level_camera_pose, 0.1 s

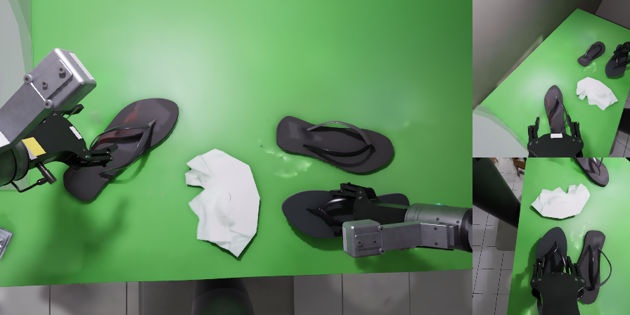R 244 624 -81, -47 88 1, -4 -4 100, 59. L -167 538 53, 36 89 29, 62 0 -78, 70. Camera 689, 9 100 2, 100 -9 0
R561656230453588501496496600059 L458635263536589529562500422070

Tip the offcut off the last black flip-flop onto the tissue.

R564662229454589501496497600018 L458635263536589529563500422070
